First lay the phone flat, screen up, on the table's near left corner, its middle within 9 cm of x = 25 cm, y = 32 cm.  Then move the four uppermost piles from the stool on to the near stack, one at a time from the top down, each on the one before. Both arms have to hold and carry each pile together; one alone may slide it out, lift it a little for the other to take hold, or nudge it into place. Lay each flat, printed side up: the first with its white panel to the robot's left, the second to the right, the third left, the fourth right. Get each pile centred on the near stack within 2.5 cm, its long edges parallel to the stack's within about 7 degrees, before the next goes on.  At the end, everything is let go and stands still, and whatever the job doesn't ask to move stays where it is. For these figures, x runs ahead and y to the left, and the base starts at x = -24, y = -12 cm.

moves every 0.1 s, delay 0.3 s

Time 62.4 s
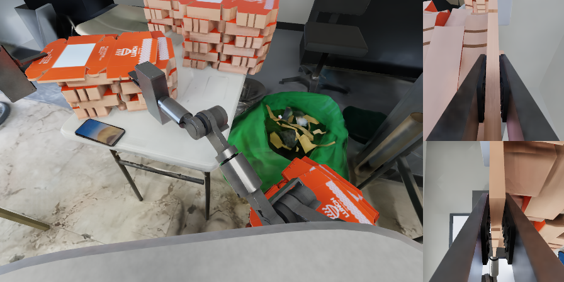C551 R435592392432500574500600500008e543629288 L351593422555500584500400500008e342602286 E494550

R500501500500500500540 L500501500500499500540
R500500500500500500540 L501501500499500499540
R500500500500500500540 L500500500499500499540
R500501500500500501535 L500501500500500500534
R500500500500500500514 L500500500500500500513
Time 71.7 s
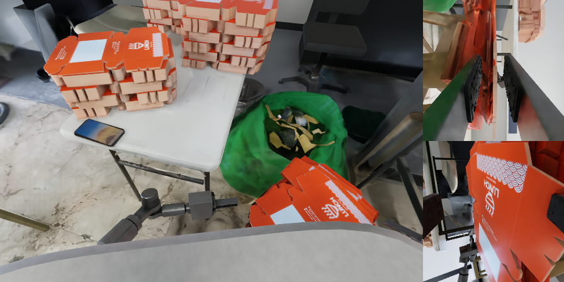C551 R644677294450543576524590465094e638621175 L526691325599501513501400500019e419652254 E494550

R500500500
R500500500
hold
R500500500
R500499499
R500499499
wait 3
R502498496 L506500501
R504495492 L512500502
R508497484 L518499502
R511499478 L522498502e505494513
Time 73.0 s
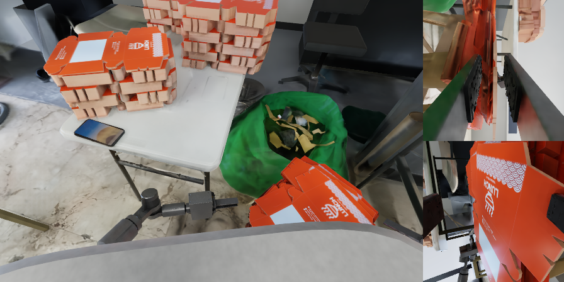C551 R644677294450542575524591465094e638620175 L527691325599501513501400500019e419651254 E494550

R507504485499501501500 L519498502e502495513
R503508494 L514499502
R501505498 L508499501
L502499501
hold
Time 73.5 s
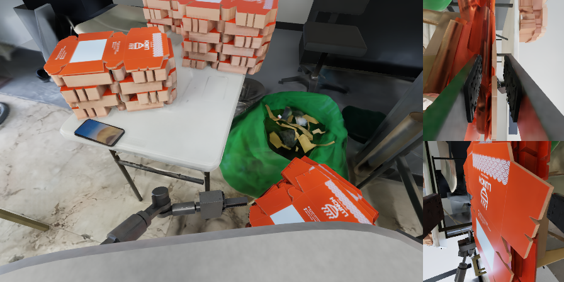C551 R648677286450543575524590464094e638617172 L536691326599501513501400500019e423649259 E494550

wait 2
R496499507 L501499500501500501500
R493499513501500499500 L501498499
R491500518
R489500522 Le491501504
R488500523 Le490500506
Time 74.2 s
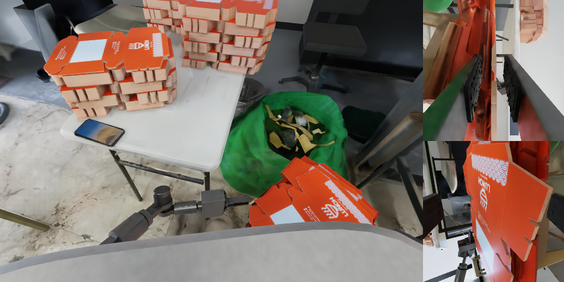C551 R647677288450543576524590464094e637619173 L538690326599501513501400499019e424648260 E494550

R488500523
R488500524
R488500524
R488500523
R489500523 Le491499507
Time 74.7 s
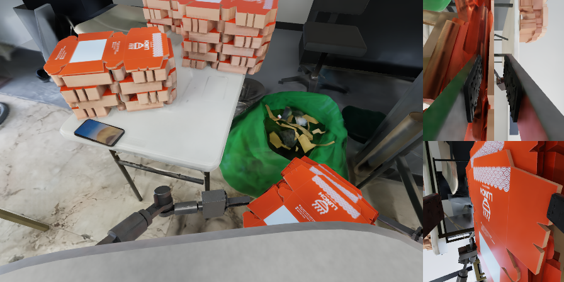C551 R641678299451543576524591465094e637623177 L538690326599501513501400499019e421648261 E494550

R500500500
R500500500500500500500
R500500504
hold
hold
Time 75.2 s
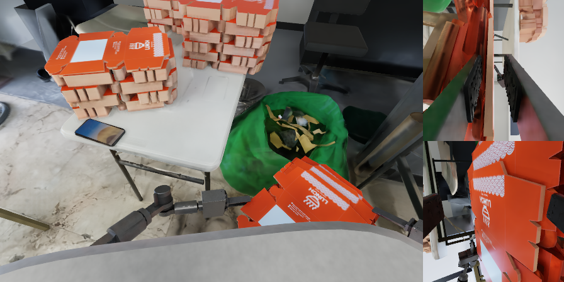C551 R639677304451543576524590464094e638625179 L538690326599501513501400499019e420648262 E494550

hold
hold
hold
hold
R498500503 L499500498
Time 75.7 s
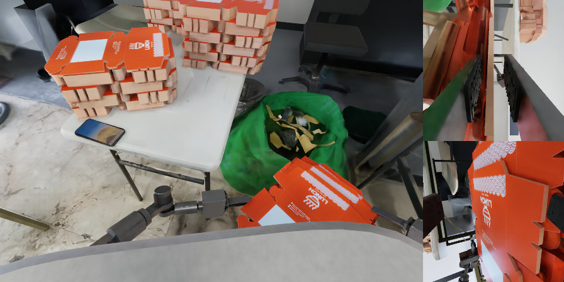C551 R639677305451543576523590464094e638625180 L538690326599501513501400499019e420648262 E494550

R496500506 L497500497
R493500511 L493501494500499500500
R491500515 L490502492500498500500
R491500516 L489502491
R491500516 L489502491499498500500e481507491
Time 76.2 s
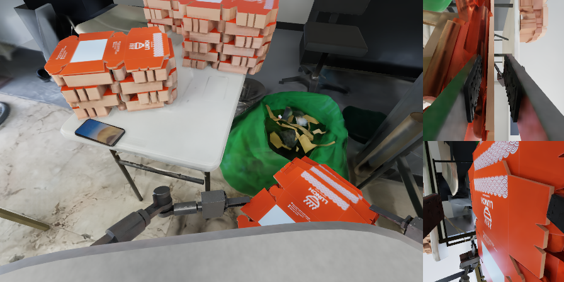C551 R638677307452543576523590464094e638626181 L537690325599501513501400499019e418649261 E494550

R491500516 L492502493e484504495
R490500516 L495502495
R490500516 L498501498
R491500517
R491500516
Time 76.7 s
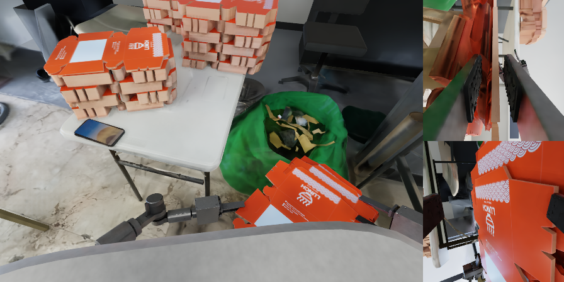C551 R633677316452543576523590464094e638630185 L532691321599501516501400500019e410653255 E494550

R490500516
R490501516e496511513
R490500516e496511513 Le495499505
R491500517 Le494498506
R491500517
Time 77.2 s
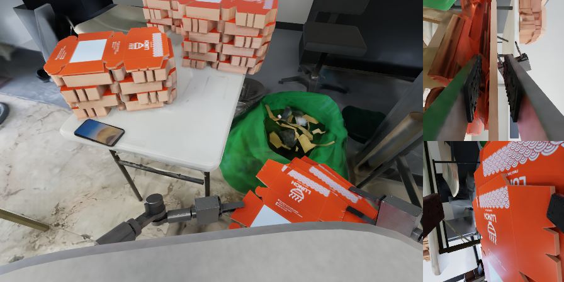C551 R628677324452543576523590464094e639634191 L532690321599501516501400500019e410653255 E494550

R490500516
R490500516
R491499516
R490500516
R490500517
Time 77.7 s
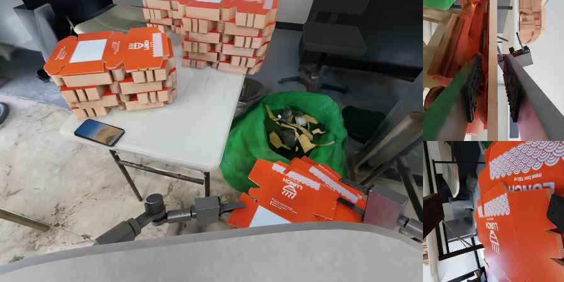C551 R623677333452543577523590464094e638638198 L532690321599501516501400500019e409653255 E494550

R490500517
R491499516 Le495498505
R491500516 Le495498506
R493500512
R495500508
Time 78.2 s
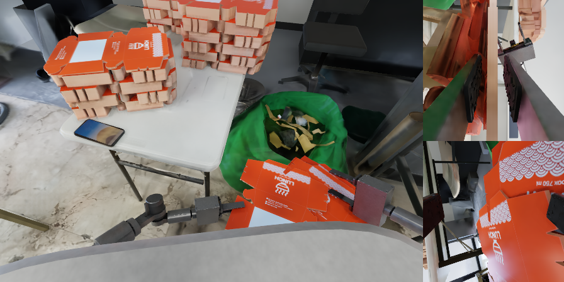C551 R617677342452542577523591464094e638642204 L532690321599501516501400500019e409653256 E494550

R497500504
hold
hold
hold
hold
